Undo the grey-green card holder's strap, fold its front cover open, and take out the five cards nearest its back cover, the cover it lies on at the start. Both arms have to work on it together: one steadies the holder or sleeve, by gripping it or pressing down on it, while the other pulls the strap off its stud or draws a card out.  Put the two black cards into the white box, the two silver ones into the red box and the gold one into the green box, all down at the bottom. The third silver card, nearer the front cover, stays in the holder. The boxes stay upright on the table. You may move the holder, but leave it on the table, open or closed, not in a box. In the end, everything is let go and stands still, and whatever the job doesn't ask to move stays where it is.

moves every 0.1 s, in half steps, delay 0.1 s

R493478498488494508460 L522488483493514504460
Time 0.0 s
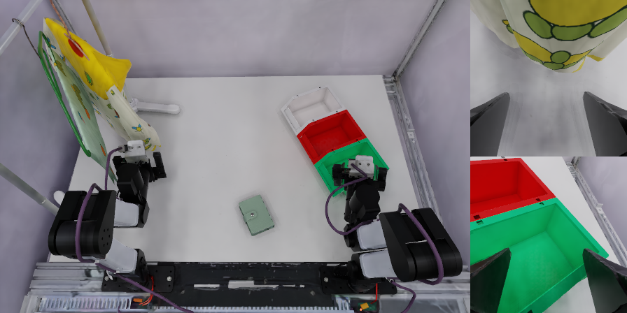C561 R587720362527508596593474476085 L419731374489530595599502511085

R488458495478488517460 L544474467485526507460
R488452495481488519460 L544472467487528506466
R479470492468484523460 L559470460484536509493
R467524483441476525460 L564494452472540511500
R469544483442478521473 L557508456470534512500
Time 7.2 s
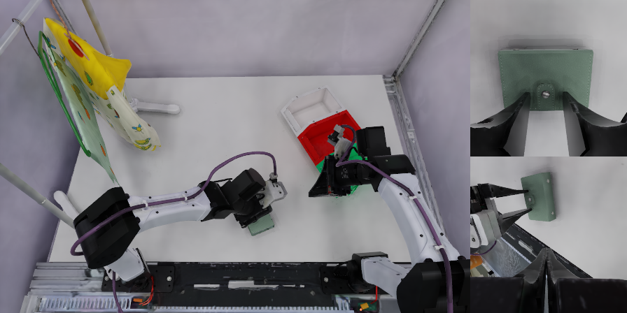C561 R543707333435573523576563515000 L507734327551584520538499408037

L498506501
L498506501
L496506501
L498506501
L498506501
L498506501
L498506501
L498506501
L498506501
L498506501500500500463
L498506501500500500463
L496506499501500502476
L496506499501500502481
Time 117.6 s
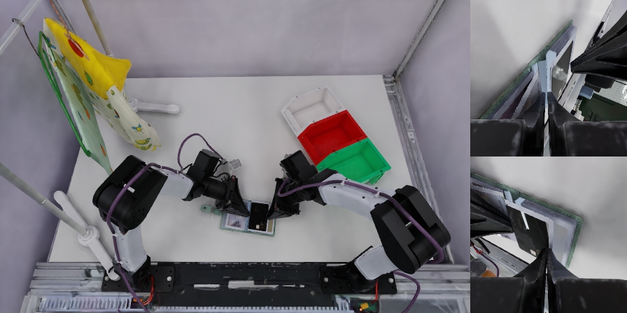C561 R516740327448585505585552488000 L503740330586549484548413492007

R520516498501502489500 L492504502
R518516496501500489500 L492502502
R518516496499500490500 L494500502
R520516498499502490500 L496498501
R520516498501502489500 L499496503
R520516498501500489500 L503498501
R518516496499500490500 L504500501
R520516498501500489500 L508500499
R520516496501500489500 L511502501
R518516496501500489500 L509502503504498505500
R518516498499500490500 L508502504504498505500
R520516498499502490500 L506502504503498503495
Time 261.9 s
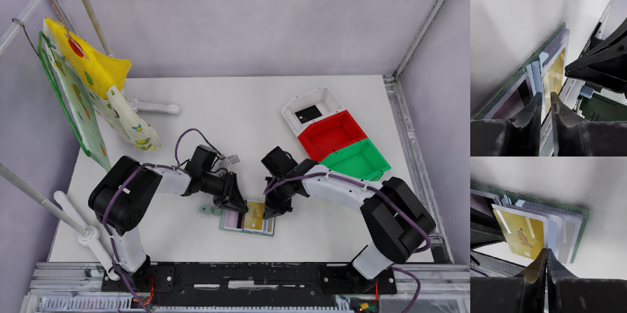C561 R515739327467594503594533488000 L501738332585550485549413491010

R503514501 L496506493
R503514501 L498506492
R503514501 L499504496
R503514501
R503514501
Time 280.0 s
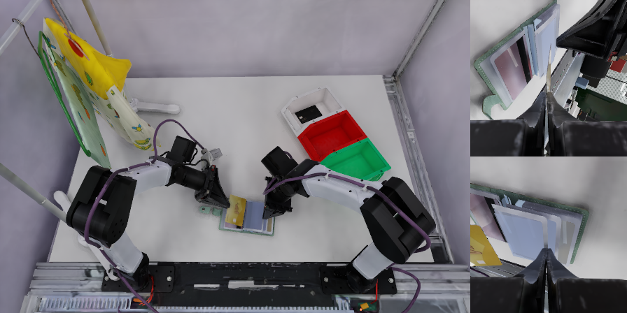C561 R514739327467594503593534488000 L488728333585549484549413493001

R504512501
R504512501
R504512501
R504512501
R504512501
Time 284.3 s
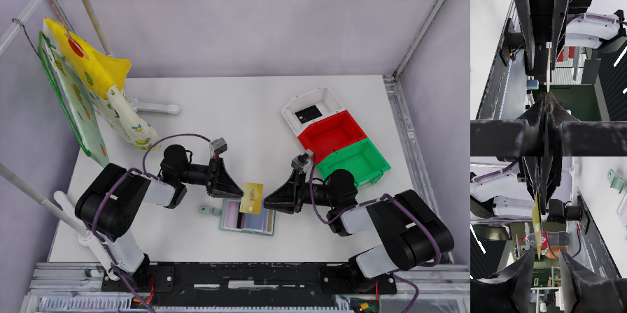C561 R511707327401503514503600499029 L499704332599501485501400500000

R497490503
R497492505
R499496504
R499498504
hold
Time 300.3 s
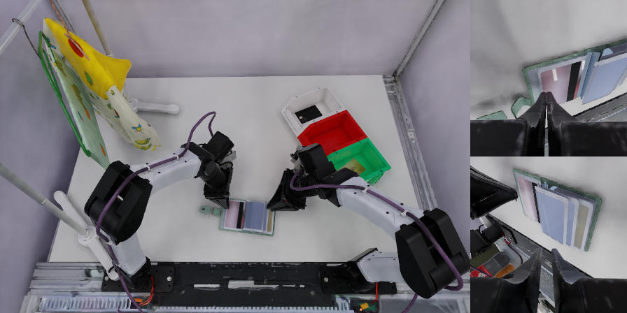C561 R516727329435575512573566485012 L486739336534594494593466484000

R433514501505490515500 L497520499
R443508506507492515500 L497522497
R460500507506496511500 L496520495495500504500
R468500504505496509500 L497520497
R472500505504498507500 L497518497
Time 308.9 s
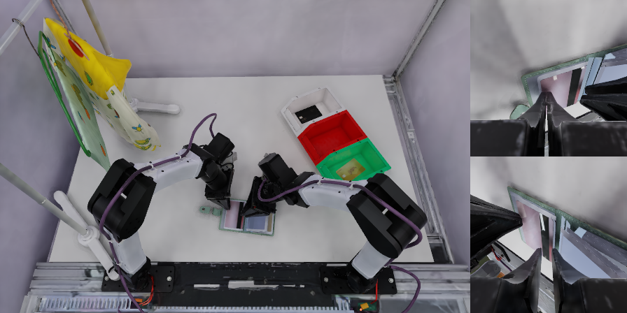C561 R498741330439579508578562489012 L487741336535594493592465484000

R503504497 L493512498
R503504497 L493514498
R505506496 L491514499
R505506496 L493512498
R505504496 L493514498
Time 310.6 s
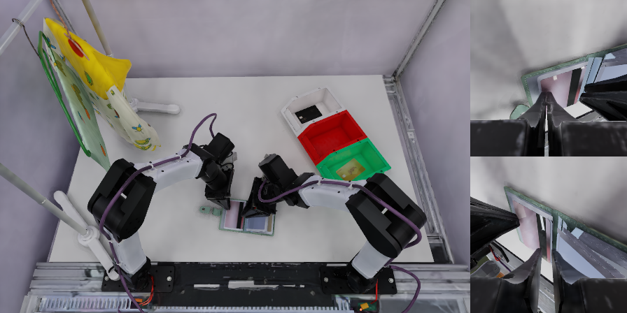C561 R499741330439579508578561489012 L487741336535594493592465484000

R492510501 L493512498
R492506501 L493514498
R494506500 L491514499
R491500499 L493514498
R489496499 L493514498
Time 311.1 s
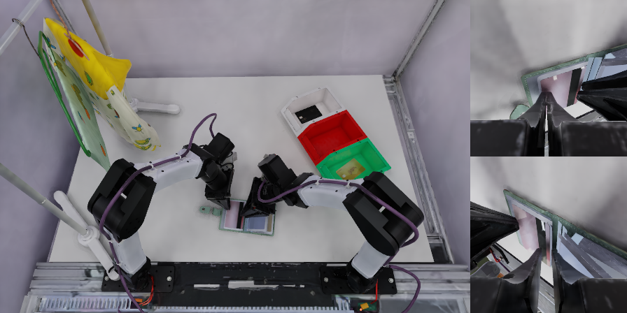C561 R498742330439579508578562489012 L487741336535594493592465484000

R487492500 L491514499
R487490500 L493512498
R487486500 L493514498
R485484500 L493514498
R486484502 L493512498
R487484504 L493514498
R487484506 L493514498
R487484506 L491512499
R487484506 L493512498
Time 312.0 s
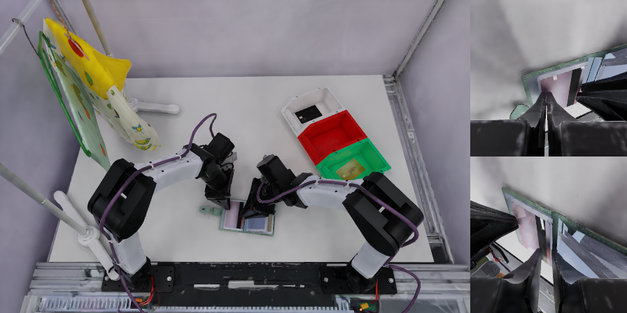C561 R498742329440579508578561489012 L487741336535594493592465484000

R489486506 L493512498
R489488506 L493512498
R489488506 L491514499
R493492504 L491514499
L491514499
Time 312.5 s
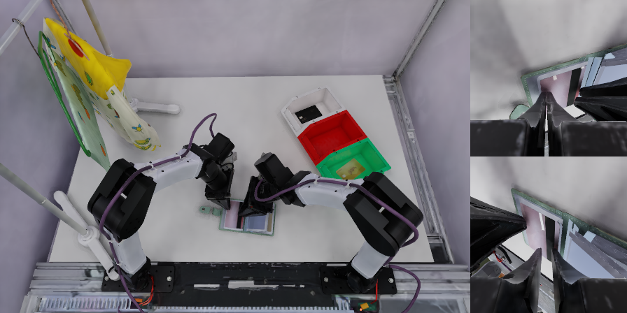C561 R496740330440579508579561489012 L487741336535594493592465484000

L491514499
L491514499
L491514499
L491514499
R503502497 L491514499
R503502497 L491514499
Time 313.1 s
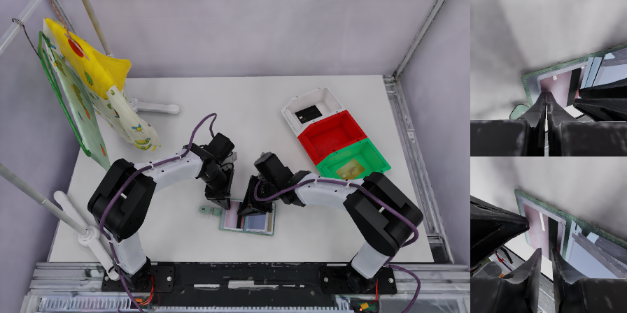C561 R496740330439579509578562489012 L487741336535594493592465484000

R503502497 L491514499
R503502497 L491514499
R503502497 L491514499
R503502497 L491508499
R503502497 L491502499
R503502497 L489496499
L489492499
L487492500
L485494499
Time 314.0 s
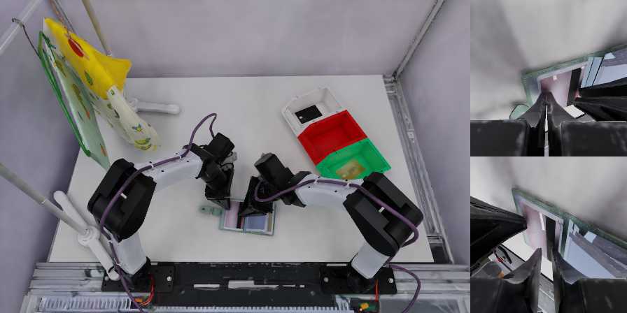C561 R496741330439579508578561489012 L487741336535594493592465484000

L485494499
L487494498
L487498498
L487502498
L487508498
L487512498
R500502500 L487512498
R498504501 L487512498
R498508501 L487512498
R498512501 L487512498
R500512500 L487512498
R500510500 L487510498
R502510499 L487510498500500506500
R506508500 L487510498500500506500
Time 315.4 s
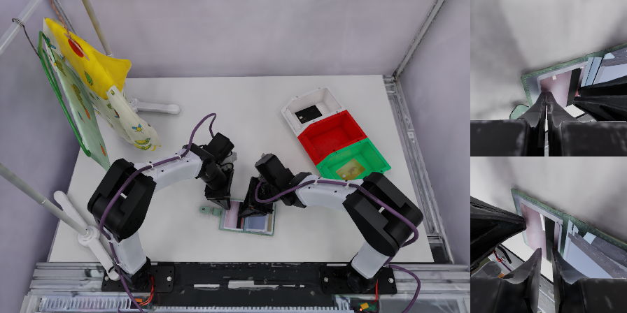C561 R496741330439579509578562489012 L487741336535593492592464485000

R508510499 L487510498500500506500
R510508499 L487510498500500506500
R508506498 L487510498500500506500
R508506498 L487510498500500506500
R508500498 L487512498500500506500
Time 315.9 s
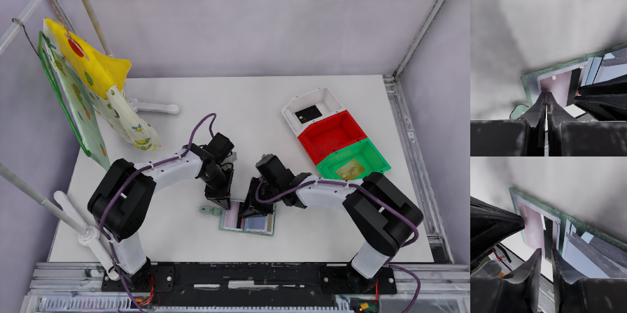C561 R496741329438578508577562489012 L487741336535593492592464485000

R510494499 L487510498500500506500
R508494499 L487510498500500506500
R512494498500498487500 L487510498500500506500
R514498498497498478500 L487510498500500506500
R516498499496498468500 L487510498500500506500
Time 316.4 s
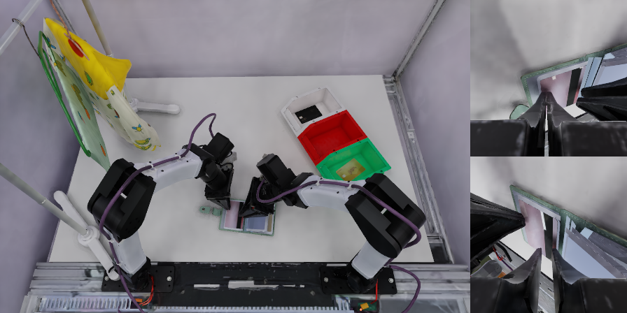C561 R497741329439579507578561488012 L487741336535593492592464485000

R514494506499498465500 L487510498500500506500
R513500500500498468500 L487510498500500506500
R517512493498496475500 L487510498500500506500
R518520492498498480500 L487510498500500506500
R513518496500498485500 L487510498500500506500
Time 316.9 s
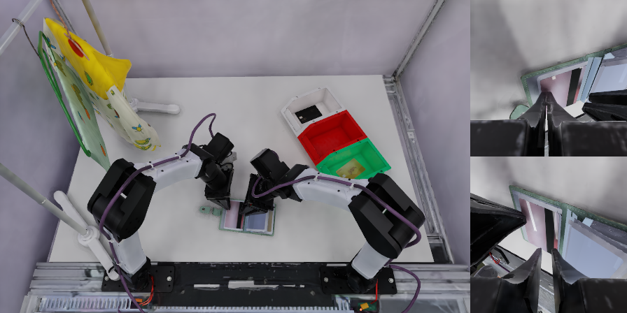C561 R498738330449586507585552487012 L487741336535593492592464485000

R508514499501498489500 L487510498500500506500
R505512503501496491500 L487510498500500506500
R503510501502496493500 L487510498500500506500
R501508502501496496500 L487510498500500506500
R500508500 L487510498500500506500
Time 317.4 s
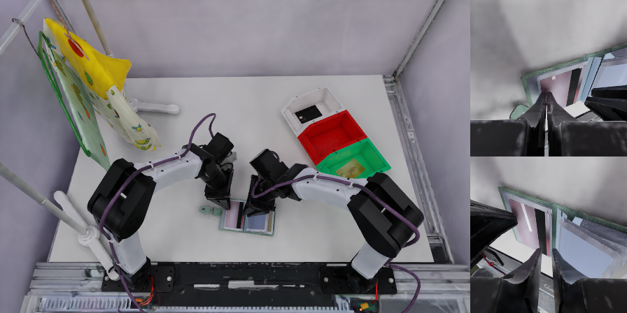C561 R500739329453588506587548488012 L487741336536593492592464485000

R500504500 L487510498500500506500
L487510498500500506500
L487510498500500506500
L487510498500500506500
L487510498501500508500
L487510498501500508500
L487500498500502506500
L489490497500502506500
L488480495500502506500
L487470498500500506500
L487472498500500506500
L489472499502500506500
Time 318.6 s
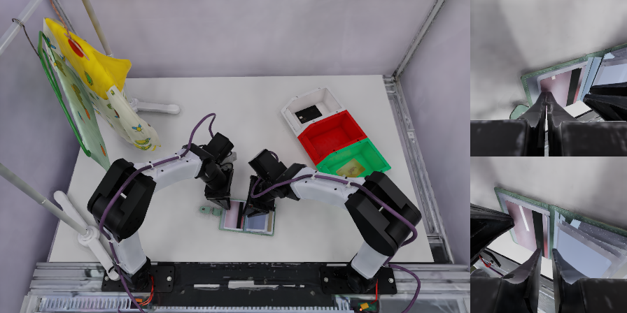C561 R500740329454588506588547489012 L487741336535593492592464485000

L490478503504502505500
L493484504504500505500
L493490504
L493496504
R494498500 L492496502
R488496502 L492494502
R488496502 L492494502
R485498500 L492498502
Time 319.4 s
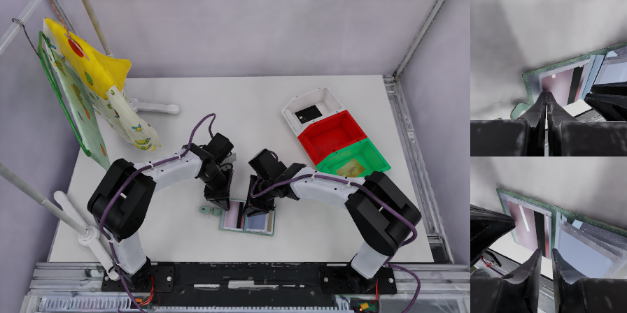C561 R499740330453588506587547489012 L487741335535593491592464485000

R484504497 L492504502
R482508497 L492508502
R481510500 L492512502
R487506500 L492512502
R490502501 L492510502
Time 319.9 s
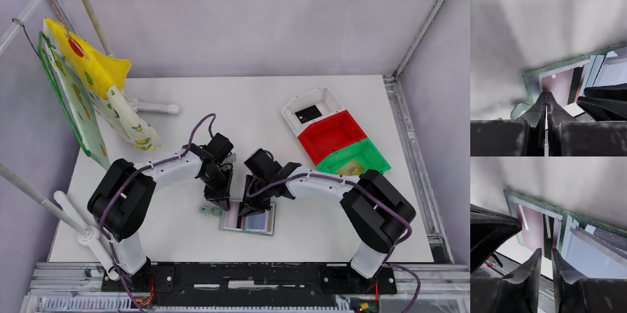C561 R497740330453588505588547490012 L487741335535593491592464485000

R494500502 L492510501
R494500502 L492510502
R495500504 L492510502
R495500504 L492510502
R497500503 L492510502
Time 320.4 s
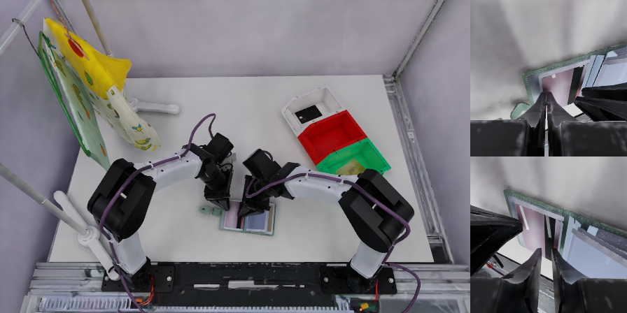C561 R496740330453588505588547490012 L487741335535593491592464485000

L492510502
L492510501
L492510502
L492510502
L492510502
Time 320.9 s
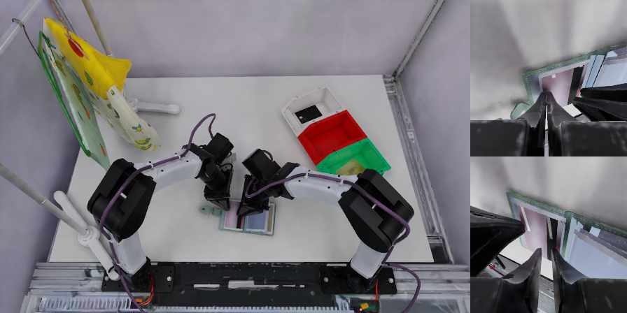C561 R496740330453588506587547489012 L487741335535593491592464485000

L492510501
L492510502
L492510501
R499504498 L492510502
R499506498 L492510502
R499508498 L492510502
R499508498 L492510502
R500508500 L492510501
R501510497 L492510502
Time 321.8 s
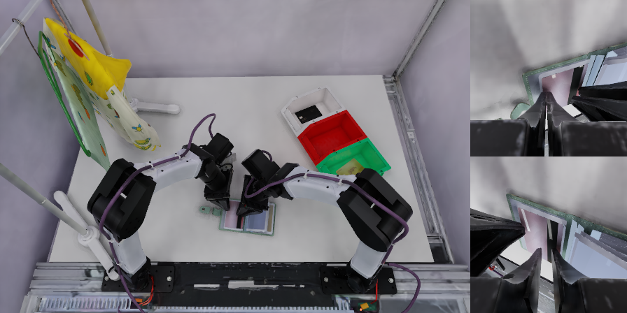C561 R495741330453588506587547489012 L487741335535593491592464485000

R503510497 L492510502
R503510497 L492510502
R505510496 L492510501
R505510496 L492510502
R509510495 L492510502
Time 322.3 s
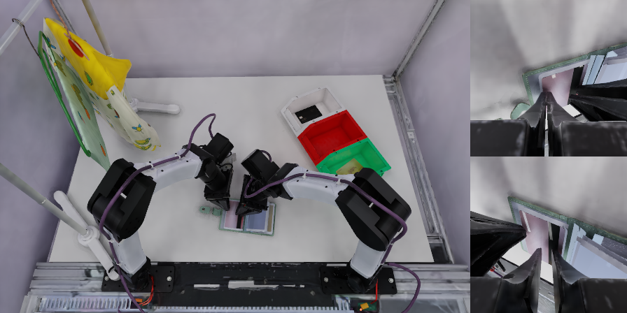C561 R495741331452588507587548489012 L487741335535593491592464485000

R512510492 L492510502
R515510493 L492510502
R517510493 L492510501
R520510491 L492510501
R522510491 L492510501
R522510491 L492510502
R522510491 L492510502
R524506488498502494500 L492510502
R524500490498502494500 L492510502
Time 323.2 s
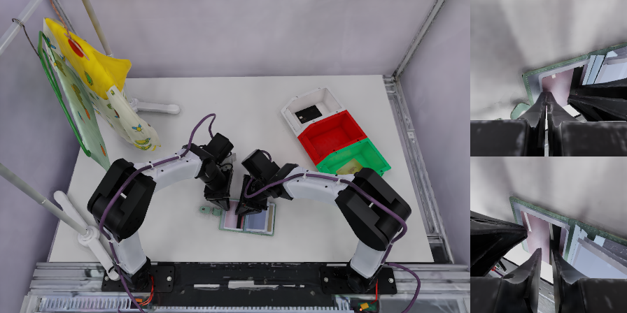C561 R495741331451587507586549490012 L487741335535593491592464485000

R524496488496502495500 L492510502
R524494490496500493500 L492510502
R526492490496500493500 L492510502
R527492487496500495500 L492510501
R530490488 L492510502
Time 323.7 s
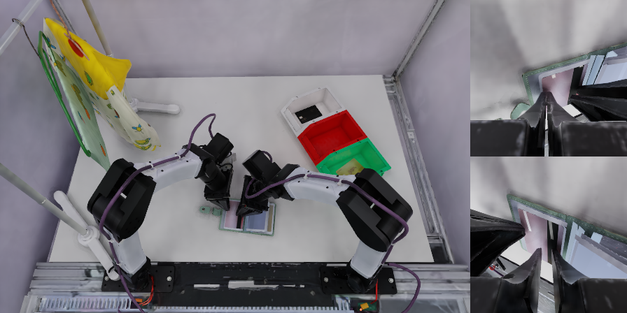C561 R496741330452588506587548489012 L487741335535593491592464485000

R529488491 L492510501
R525488492 L492510502
R519488494 L492510501
R513488496 L492510502
R511486496 L492510501
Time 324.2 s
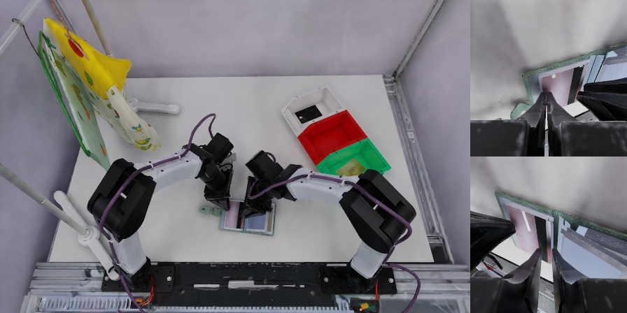C561 R498742329454588505588547487012 L487741335535593491592464485000

R511486496 L492510502
R511486496 L492510501
R510488497 L492510502
R505492496 L492510501
R501498496 L492510502
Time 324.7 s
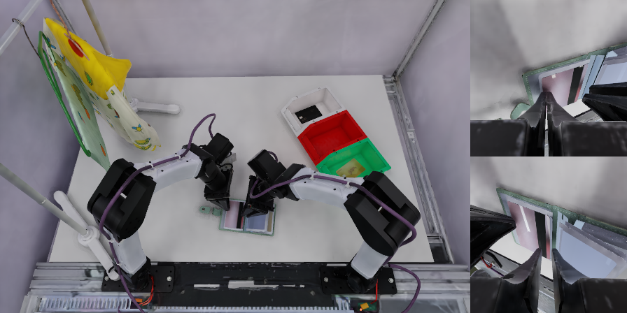C561 R499740329453588506587547488012 L487741335535593491592464485000

R501502496 L492510501
L492510501
L492510502
L492510502
L492510502
L492510502
R496506501 L492510502
R494510502 L492510501
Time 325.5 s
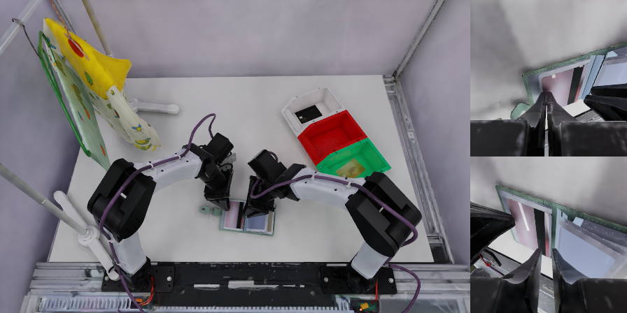C561 R500740329453588506588547489012 L487741335535593491592464485000

R492512502 L492510502
R490516503 L492510501
R491520505 L492510502
R489524506 L492510502
R489528504 L492510501
R489530504 L492510501
R489524504 L492510502
R490520501 L492510502
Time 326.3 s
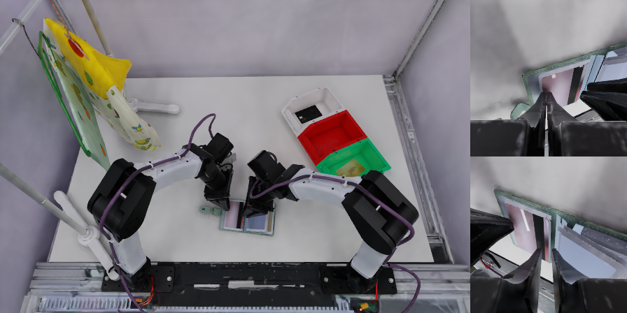C561 R499742329453588506587547489012 L487741335535593491592464485000

R490516501 L492510501
R492516501 L492510501
R492516501 L492510502
R492516501 L492510502
R494514500 L492510501
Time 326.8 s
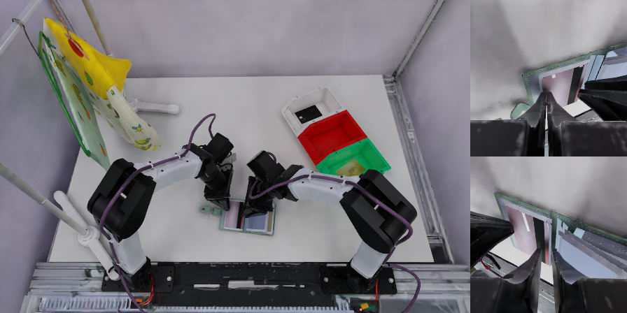C561 R498742330453588506587548489012 L487741335535593491592464485000

R496508501 L492510501
R498508501 L492510502
R498508501 L492510501
R498508501 L492510501
R498508501 L492510502
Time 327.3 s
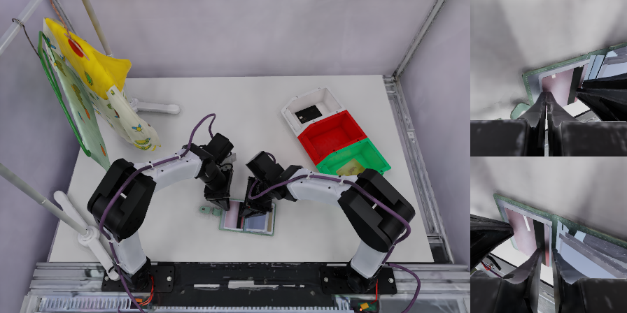C561 R498743330453588506587548489012 L487741335535593491592464485000

R498506501 L492510502
R498506501 L492510501
R498506501 L492510501
R498506501 L492510501
R498506501 L492510501
R498506501 L492510502
R496506501 L492510502
R494506500 L492510501
R494506500 L492510502
R492504501 L492510502
R492502501 L492510501
R492500501 L492510501
R490498501 L492510502
R490496501 L492510502
R492494501 L492510502
R492492501 L492510501
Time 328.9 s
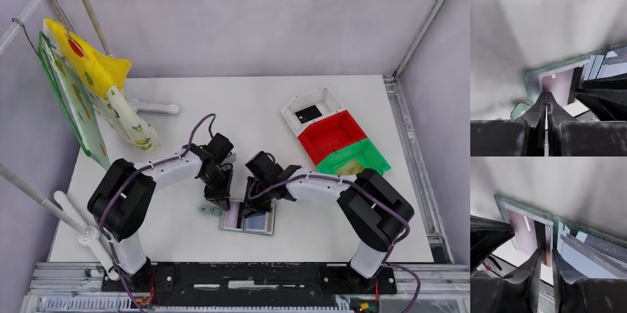C561 R498743330453588506587547488012 L487741335535593491592464485000

R492492501 L492510501
R492492501 L492510501
R492492501 L492510502
R492492502 L492510501
R492492501 L492510502
R492492501 L492510501
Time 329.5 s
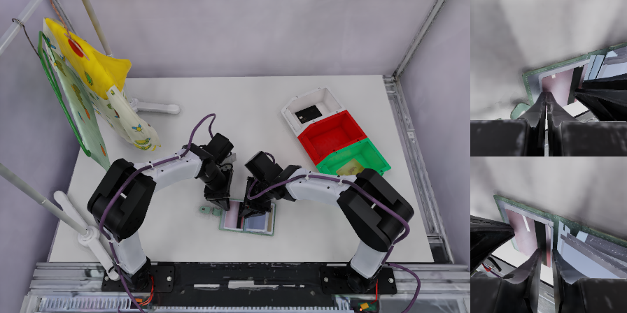C561 R498743330454588506588547488012 L487741335535593491592464485000

R492492502 L492510502
R492492502 L492510502
R492492502 L492510502
R492492502 L492510501
R492492502 L492510501
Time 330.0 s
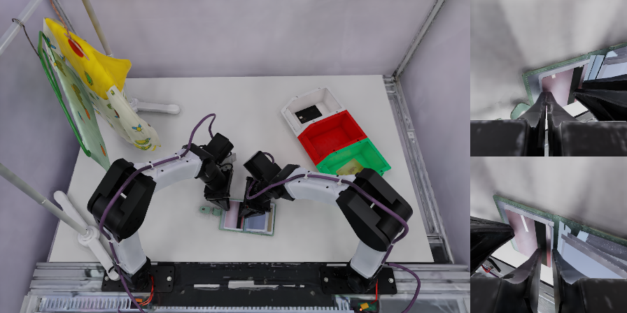C561 R498743330455589506588545488012 L487741335535593491592464485000

R492492502 L492510501
R492492502 L492510502
R492492502 L492510501
R494492502 L492510502
R494492502 L492510502
R494492502 L492510501
R494492502 L492510502
R494490502 L492510502
R494488502 L492510502
R494486502 L492510502
R494486502 L492510502
R494484502 L492510501
R494484502 L492510501
R494484502 L492510502
R492486502 L492510501
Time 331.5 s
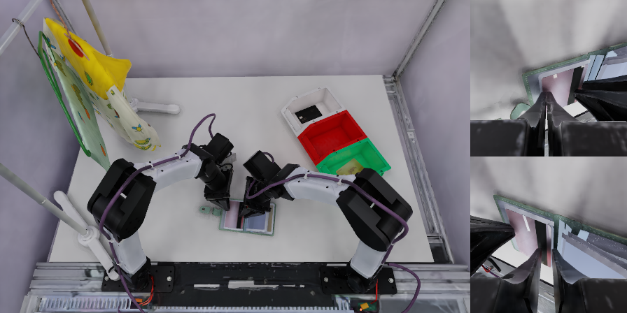C561 R498743330455589505588545488012 L487741335535593491592464485000

R492486502 L492510502
R492486502 L492510502
R494486502 L492510502
R494488502 L492510501
R494488502 L492510502
R494488502 L492510502
R494488502 L492510502
R494488502 L492510502
R494488502 L492510502
R494490502 L492510502
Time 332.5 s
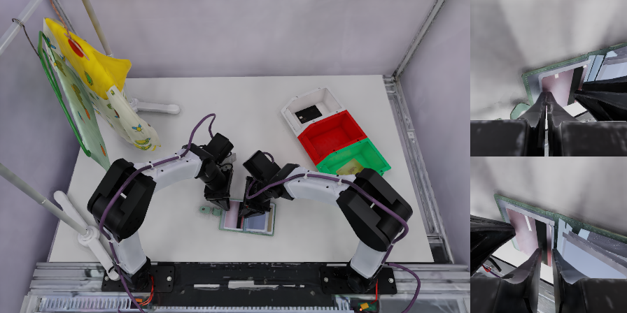C561 R498742330455589505589545488013 L487741335535593491592464485000

R495492504 L490510503
R495496504 L490512503502502506500
R497500503 L490512503502502506500
R497500503 L490512503502502506500
R497500503 L490512503502502506500
R497500503 L490512503502502506500
R497500503 L490512503504502505500
R497500503 L490512503504502505500
R497500503 L490512503502502506500
R497500503 L490512503502502506500
R497500503 L490512501502502506500
R497500503 L490512503502502506500
R497500503502500508500 L490512503502500506500
R497502503502500514500 L490512503504500505500
R497502503504500520500 L490512503504502505500
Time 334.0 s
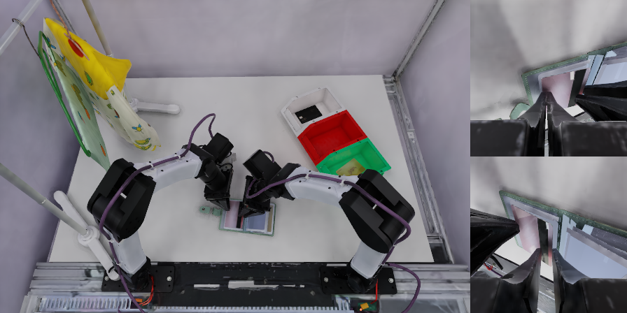C561 R497741329454589505588546488013 L487741335535593491592464485000

R497502503506500525500 L490512503502502506500
R497502503509500527500 L490512503504502505500
R497500503509500527500 L490510503504502505500
R497498503509500527500 L490512503502500506500
R497496503509500527500 L490512503502500506500
